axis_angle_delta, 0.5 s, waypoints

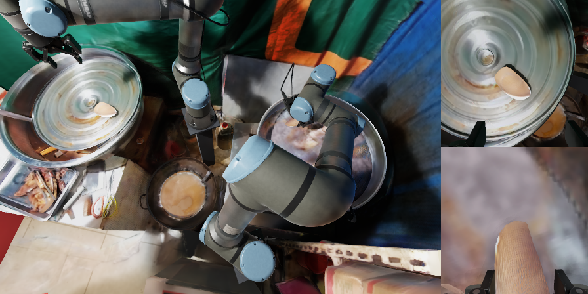R 401 120 867, 0 0 -100, -2 100 0, 58. L -401 466 1158, 1 5 -100, 99 -11 1, 80. Camera -84 -218 1749, 12 34 -93, 94 -33 0

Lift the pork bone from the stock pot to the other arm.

right position: 0.0 0.0 -0.8; rotation: -0.30 0.39 -0.87 0.1; gripper: 5.8
left rotation: 0.38 0.65 -0.66 0.1; gripper: 8.0
